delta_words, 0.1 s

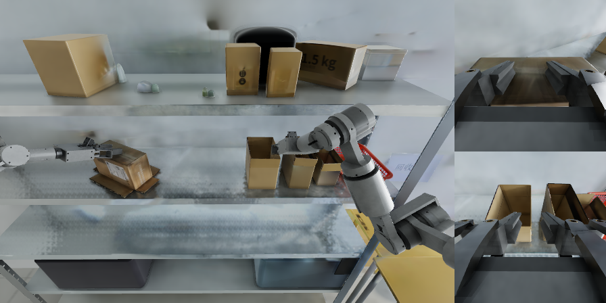R 205 440 662, 0 62 78, 100 0 0, 33. L -482 502 773, 47 42 78, 86 -1 -51, 51. Base. Camera 652, 0 55 83, 100 0 0

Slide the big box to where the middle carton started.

R open 1 L left 3 down 2 near 1 tipaway 0 open 1 B500500500
